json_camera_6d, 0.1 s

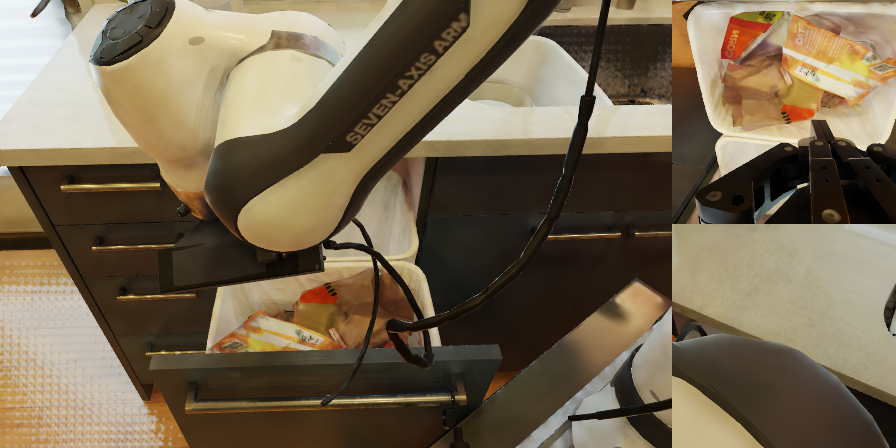R -71 51 608, 19 53 83, -98 15 13, 1. Camera 479, 0 -72 -70
{"arm": {"position": [-0.071, 0.051, 0.608], "rotation": [0.052, 0.835, -0.548, -0.980, 0.147, 0.132], "gripper": 0.001}}

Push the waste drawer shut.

{"arm": {"position": [-0.064, 0.104, 0.550], "rotation": [0.030, 0.892, -0.451, -0.977, 0.121, 0.174], "gripper": 0.000}}
